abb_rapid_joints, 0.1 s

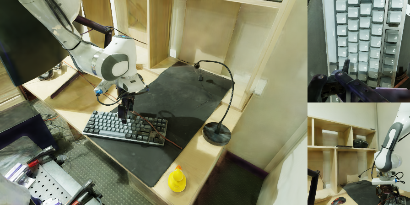R joints -1 22 -4 -132 -6 147 64, 489 -51 54, -13 -5 -99, 90 42 -14, 88. Camera 96 -467 630, 62 43 -66, 58 -82 1
MoveAbsJ [-1.3,21.7,-3.7,-131.9,-5.8,146.7,64.1], vmax, fine, tool0;
g_MoveTo 88.0;

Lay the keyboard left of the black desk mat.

MoveAbsJ [-1.3,23.2,-3.6,-131.7,-5.9,148.8,64.5], vmax, fine, tool0;
